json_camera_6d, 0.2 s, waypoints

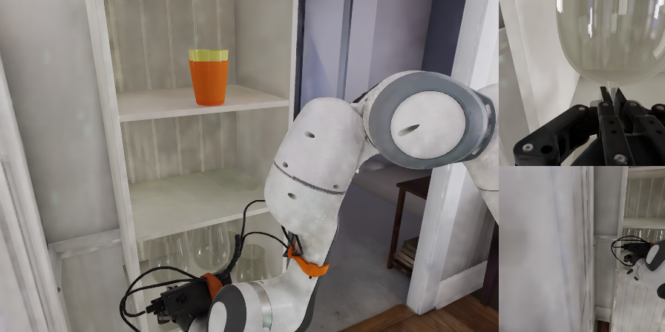R -176 283 798, -58 -16 80, 82 -17 55, 8. Camera 631, 0 -94 -35
{"arm": {"position": [-0.176, 0.283, 0.798], "rotation": [-0.047, -0.971, -0.234, 0.816, -0.172, 0.553], "gripper": 0.008}}

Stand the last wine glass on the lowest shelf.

{"arm": {"position": [-0.187, 0.283, 0.806], "rotation": [-0.078, -0.968, -0.238, 0.812, -0.200, 0.548], "gripper": 0.001}}
